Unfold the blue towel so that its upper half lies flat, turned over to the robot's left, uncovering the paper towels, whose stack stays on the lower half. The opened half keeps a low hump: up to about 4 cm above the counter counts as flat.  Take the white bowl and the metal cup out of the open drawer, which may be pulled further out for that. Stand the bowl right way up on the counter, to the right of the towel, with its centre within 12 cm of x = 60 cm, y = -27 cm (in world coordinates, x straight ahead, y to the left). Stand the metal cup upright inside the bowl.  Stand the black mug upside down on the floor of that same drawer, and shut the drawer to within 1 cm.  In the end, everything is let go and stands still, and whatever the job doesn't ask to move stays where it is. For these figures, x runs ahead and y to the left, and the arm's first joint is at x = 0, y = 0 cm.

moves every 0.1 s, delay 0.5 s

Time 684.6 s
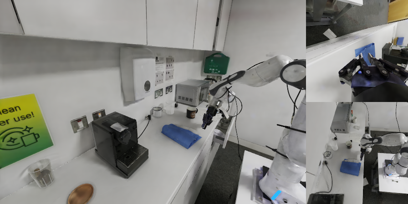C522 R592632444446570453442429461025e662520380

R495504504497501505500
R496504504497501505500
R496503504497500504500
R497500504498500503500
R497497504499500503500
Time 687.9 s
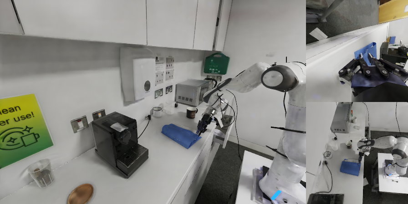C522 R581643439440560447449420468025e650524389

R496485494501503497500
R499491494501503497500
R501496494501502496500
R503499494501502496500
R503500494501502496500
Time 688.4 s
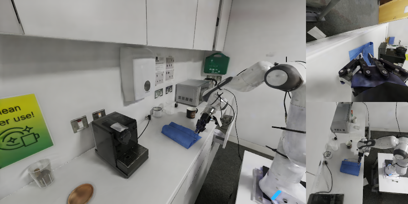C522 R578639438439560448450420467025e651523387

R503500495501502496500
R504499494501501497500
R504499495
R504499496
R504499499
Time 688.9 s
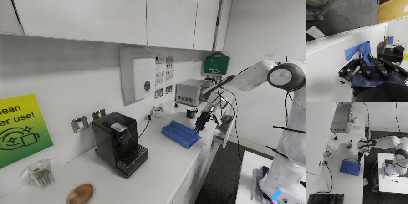C522 R577636438439559448450420468025e653522385

R503500500
hold
hold
hold
hold
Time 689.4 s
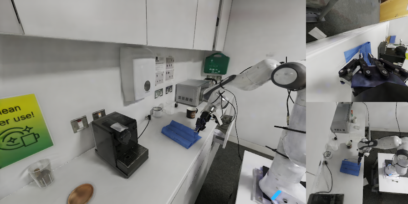C522 R577636437440562449447422467025e654521383

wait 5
R499501501500500500476
R499501501500500500476
R499501501500500500479
R499501501500500500488
hold
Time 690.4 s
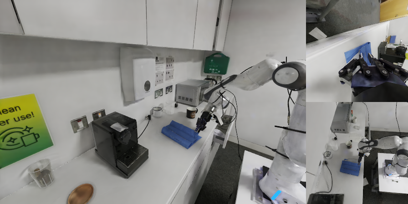C522 R578636436440562450447422468025e655521383

hold
hold
hold
hold
hold
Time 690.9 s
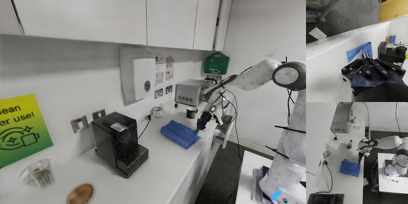C522 R578636436440562450447422468003e655521383

hold
hold
hold
hold
hold
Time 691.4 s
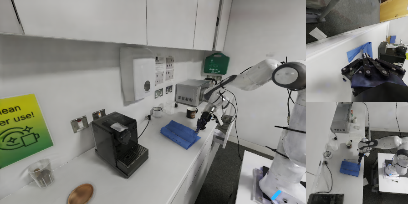C522 R578636436440562449447422468003e655521383

hold
hold
R503489502502500498497
R507478505504500496497
R507472503505500493497
R506467500506501492497
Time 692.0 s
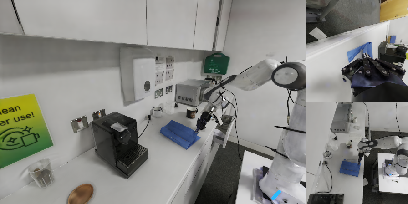C522 R578636437440562450447422467003e655521383

R502465495508501491498
R499465490509501490497
R493463483511501487497
R488462477513502485497
R483464472514502484497
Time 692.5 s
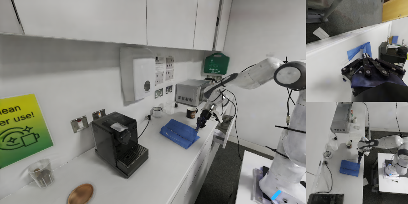C522 R578634438442565451445424465003e656521382

R481466469514502485497
R480471468514502485497
R479476469513502485497
R477481469513502484497
R476484470513502484497
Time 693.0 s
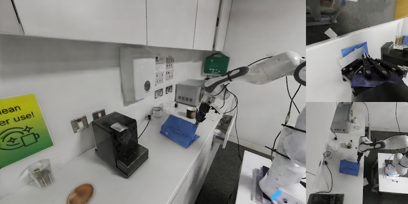C522 R575620436454579460434439455003e665518372

R475489472513502484497
R475492473512502485497
R479496479510502487497
R484499485507502488497
R485502487506502488497
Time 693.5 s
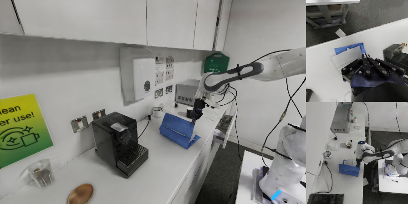C522 R564610424471592474425461447003e669517364

R485503487506502487497
R479506481508502485497
R474509476509502482497
R471513473510502481497
R469516473510502481497
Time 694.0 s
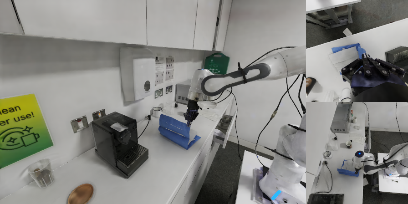C522 R554608413485598488420481443003e665517362

R470520476510502481497
R471523479510503481497
R471526481510503481497
R471529482510504482497
R471532484510504482497
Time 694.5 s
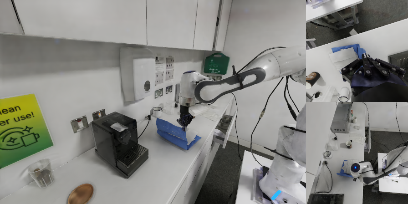C522 R545610404502600499418501443003e654519365

R473531486509504483498
R479522492507504487498
R483518494506504489498
R487514497506504490498
R489512497506503490498
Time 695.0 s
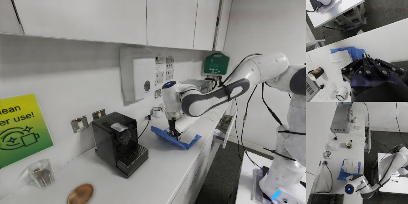C522 R534619393522597512420525445003e635525370

R491512497505503491498
R493510499504502493498
R495510500503502494497
R496509502502502494497
R497508502502502495497
